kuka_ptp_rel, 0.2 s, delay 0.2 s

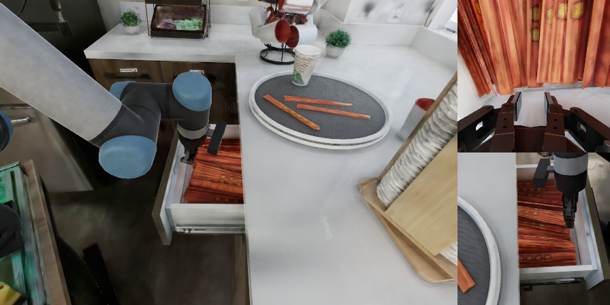R joints -211 -68 123 -141 -71 20, 509 -52 -76, 11 32 -94, -77 -57 -28, 31. Camera 277 -500 407, 47 56 -69, 78 -62 3

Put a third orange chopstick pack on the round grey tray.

PTP_REL {A1 0.06, A2 0.60, A3 0.14, A4 -0.82, A5 0.15, A6 0.07}
